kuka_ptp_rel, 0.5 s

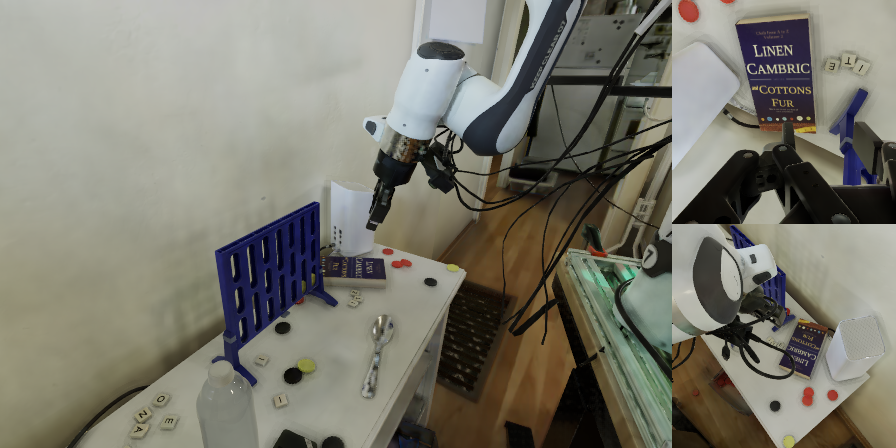R joints 1 11 -18 -146 -65 176 37, 491 -94 209, 31 -21 -93, -16 95 -27, 49. Camera 326 569 503, 32 -85 -42, -93 -36 1

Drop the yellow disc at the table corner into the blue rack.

PTP_REL {A1 -5.61, A2 12.72, A3 2.40, A4 7.15, A5 4.35, A6 -17.49, A7 -29.51}
GRIP(49.4)
